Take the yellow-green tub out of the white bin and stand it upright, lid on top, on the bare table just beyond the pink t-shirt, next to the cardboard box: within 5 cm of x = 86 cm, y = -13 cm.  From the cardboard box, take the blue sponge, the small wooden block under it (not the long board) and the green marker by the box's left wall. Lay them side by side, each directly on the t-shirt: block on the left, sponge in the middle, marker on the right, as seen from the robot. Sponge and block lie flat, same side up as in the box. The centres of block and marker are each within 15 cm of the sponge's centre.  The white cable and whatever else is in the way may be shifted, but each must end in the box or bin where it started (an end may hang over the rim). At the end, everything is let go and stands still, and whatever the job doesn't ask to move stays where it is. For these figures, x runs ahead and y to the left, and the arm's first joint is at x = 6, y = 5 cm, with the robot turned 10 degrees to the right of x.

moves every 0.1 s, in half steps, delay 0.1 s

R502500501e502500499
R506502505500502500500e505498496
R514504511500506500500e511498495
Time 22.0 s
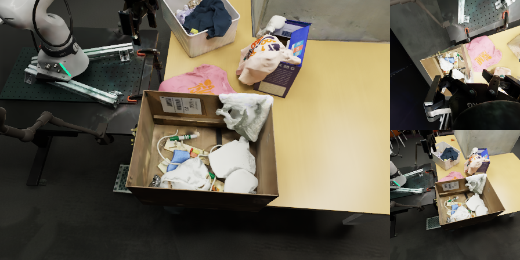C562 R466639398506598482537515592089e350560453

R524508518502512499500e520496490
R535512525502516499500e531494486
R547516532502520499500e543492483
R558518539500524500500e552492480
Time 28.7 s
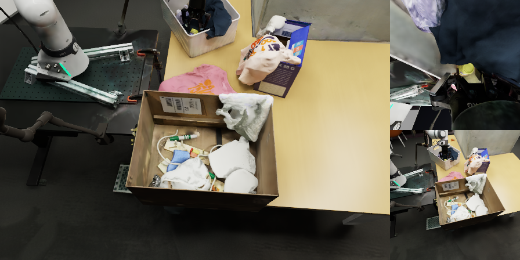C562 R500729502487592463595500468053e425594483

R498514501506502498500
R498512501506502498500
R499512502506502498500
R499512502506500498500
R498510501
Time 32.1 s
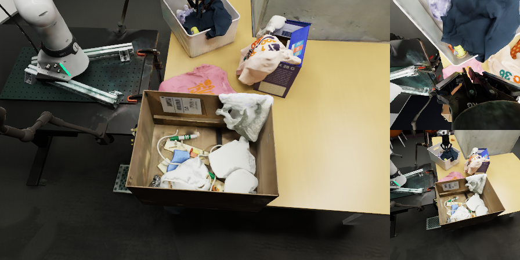C562 R506701498494595470599502487012e415580474

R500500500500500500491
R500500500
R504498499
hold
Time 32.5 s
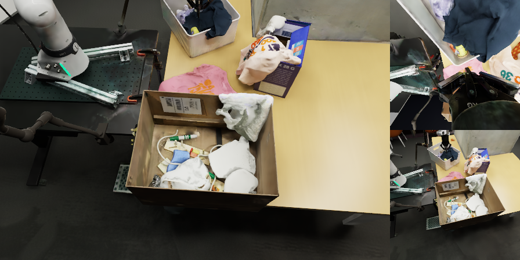C562 R505701498493595470599503487000e414579474

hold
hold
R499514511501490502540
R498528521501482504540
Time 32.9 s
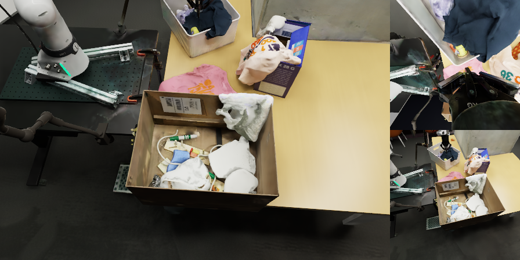C562 R505701498493595470599504487001e415579474

R497548530504472505540
R498560536504468507535
R500564534502468508526
R504548522502476506517
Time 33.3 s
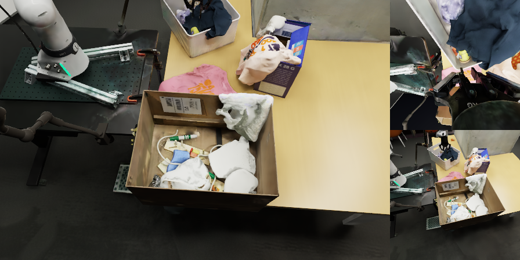C562 R503706503493596471600507499034e416581475

R508542519501480504508
R509534516501482504500
R511530516501482502500
R511528516501484502500
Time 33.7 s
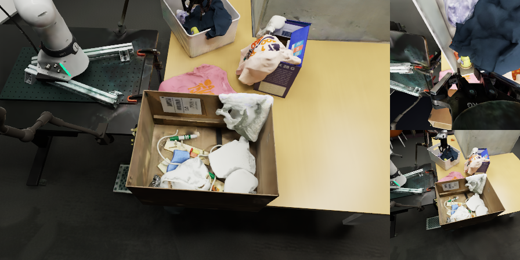C562 R502712505493596472599510510047e418583476

R511526516501486502500
R512526513501488502500
R512526513501488502500
R514526512501488502500
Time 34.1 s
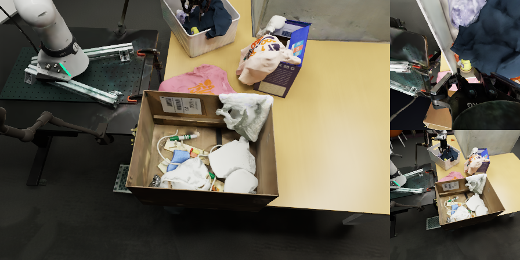C562 R501715507494596472598511516047e419584477

R514522512501490502500
R516516510500494500500
R517512507
R518510505
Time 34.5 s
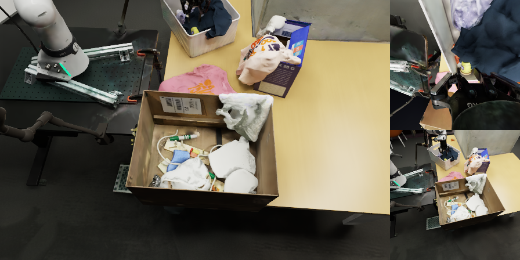C562 R501717508494596473597512519047e419585477

R518508503
R518508503
R513508502
R509508503
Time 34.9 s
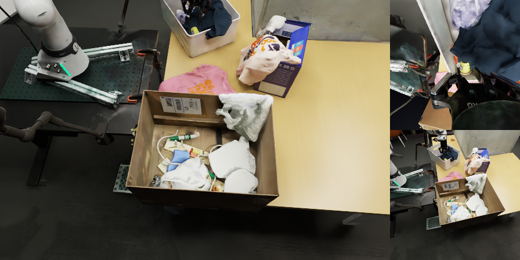C562 R502717509494596472597512520047e420586478

R505504503
hold
hold
R498496499
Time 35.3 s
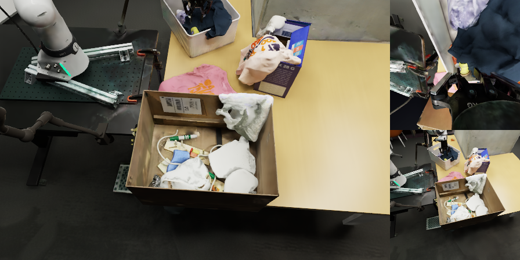C562 R503718509494596472597512520047e421587478

R497498497
R497498497
R497498497
R495498497
R495498497
R496498499
R493518492
R489540484
R492538486
R493550485500498500500
R496554487
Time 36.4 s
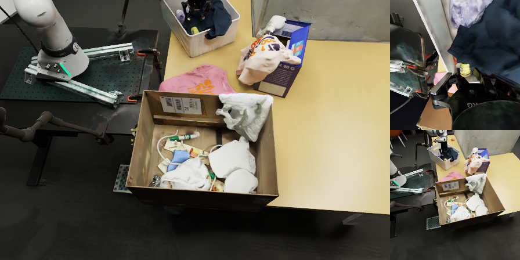C562 R502720507494596472597512521047e422588478

R497558489
R497554490
R500546492
R497540490
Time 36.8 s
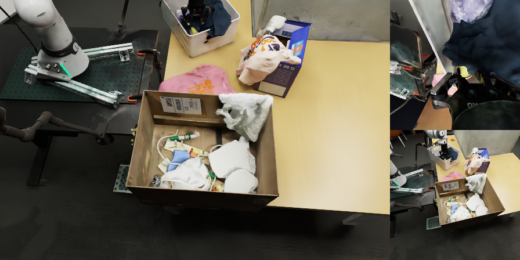C562 R502726506494596472597512522047e423589478

R497536489
R497538489
R496542487
R495548485
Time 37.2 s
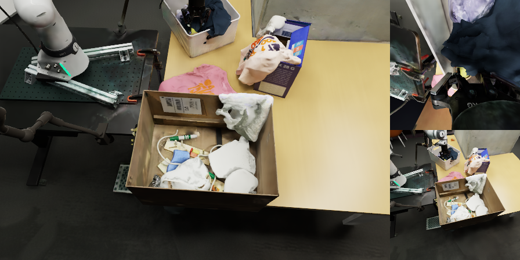C562 R502728506494596472597512522047e424590478

R495546485
R495544485
R495540485
R495538485
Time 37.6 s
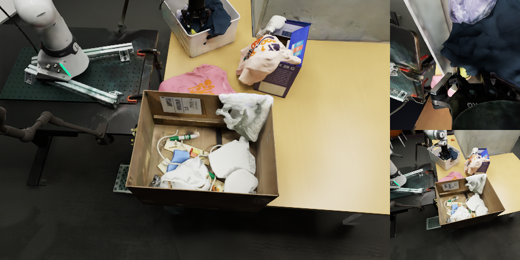C562 R502729506494596473597512522047e424591478

R495536485
R495536485
R495536485
R495536485
R495536485
R495536485
R495536485
R495536485
R495534485
R497518490
R499502496
R499476504
R502448512
R501422518
R501402525
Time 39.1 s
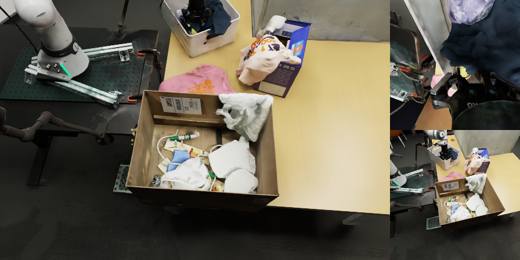C562 R502727507495596473597512522047e424590478

R496420520
R491448513
R487476506
R486494502
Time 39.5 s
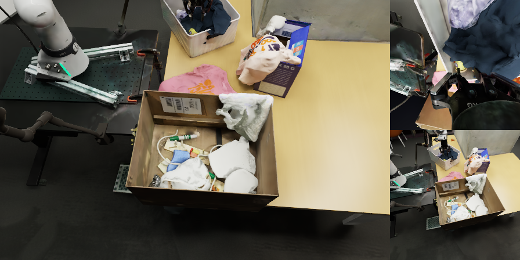C562 R504716509496596472597510522047e421586477

R488498502
R489498503
R492498502
R496496501
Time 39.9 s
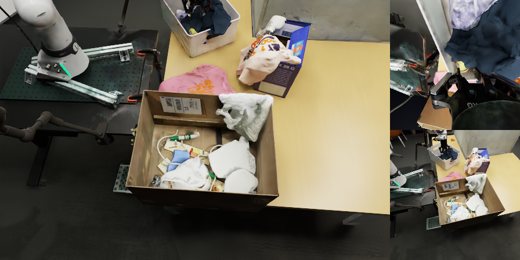C562 R502716509494596472597512522047e420586477

R501496498
R503496495
R503496495
R501496498
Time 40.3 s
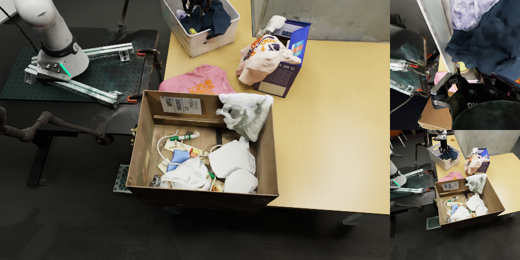C562 R502716509494596472597512521047e420586478

hold
hold
hold
hold
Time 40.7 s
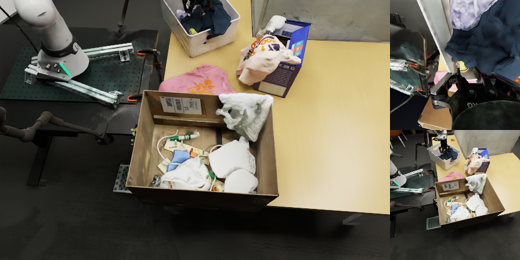C562 R502716509494596472597512521047e420586478

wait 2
R512508492501496496460
R525514486500492492460
R544524479501486483460
R560534471501482477469
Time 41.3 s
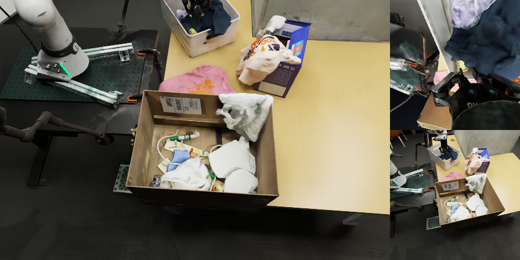C562 R503716508496596472597511522030e420586478

R549532477501484481478
R539540482502488485488
R530546489501490489500
R525542494502492491500
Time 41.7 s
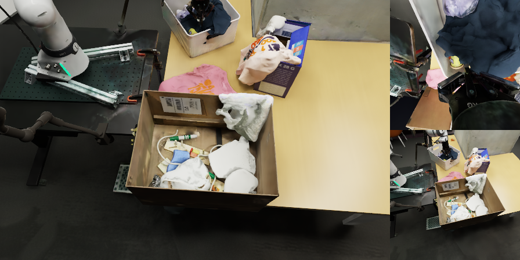C562 R509719504504596473596504528003e421586477

R524546495500494494500
R522546498500494494500
R522546498500494494497
R521538500501496496497
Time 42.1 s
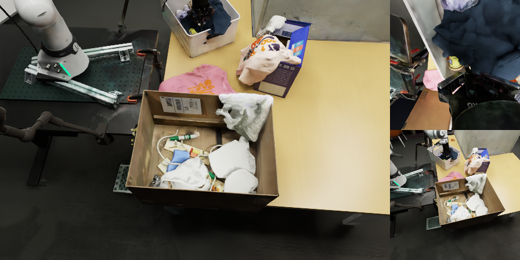C562 R510723503505596473596503529003e422588477

R521534500501496496497
R521532502501496496500
R523532501500496494500
R525534501500496494500
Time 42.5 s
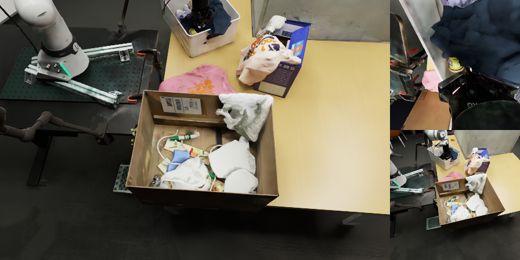C562 R510726502505596472596503529000e423589478

R525536501500496494500
R524532503503498495500
R525526505503498495500
R525522507503498495500
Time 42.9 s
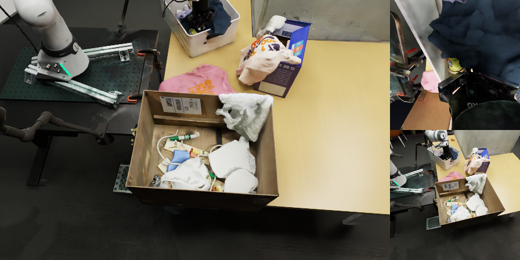C562 R510729501506596472595503530000e424590478

R523518508503498495500
R523518508501498496500
R518516505
R514514506
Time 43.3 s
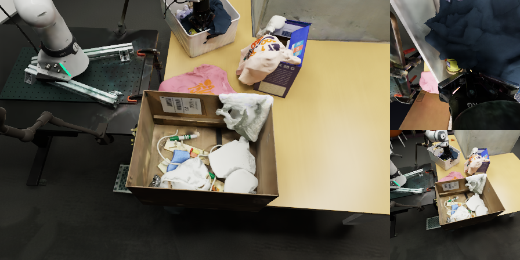C562 R511730501507596473595502531000e425591478

R508510506
R504504505
hold
R496498501
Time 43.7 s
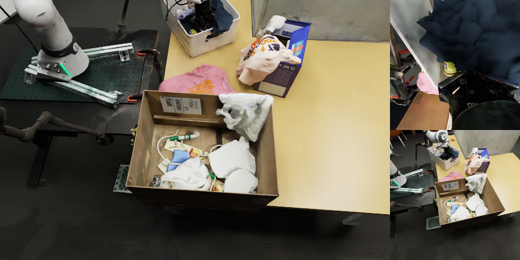C562 R513731502508596473595501531000e426593478

R496496499
R496496499
R496496499
R496496499
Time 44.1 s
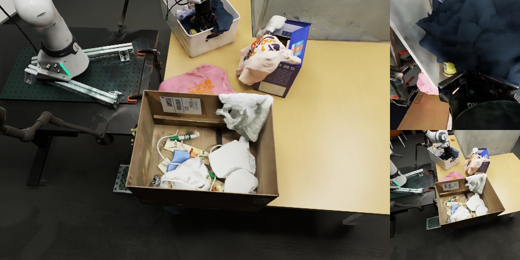C562 R513731502508596473595501531000e426593478

R496496499
R496496499
R497496497
R493496504504500501500
R487496512511500503500
R484494522518500505500
R478494525521500506500
R476492524521498508500
R478492517517498507500
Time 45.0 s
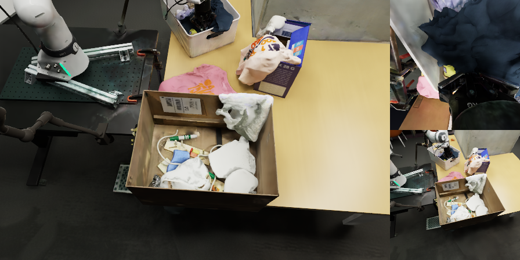C562 R512732505507597479596500530000e427593476

R479492515517498507500
R479494515516498506500
R478494517517496507500
R476494518517496507500
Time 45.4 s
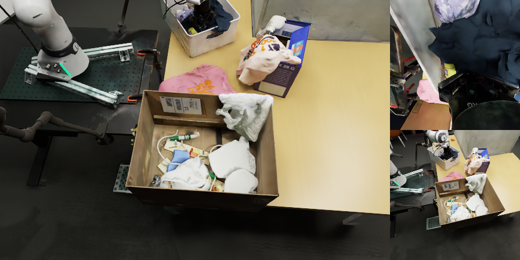C562 R511731508504599485596500529000e427592474

R479494515514496506500
R482494510512498505500
R485494505507498504500
R486494502507498502500
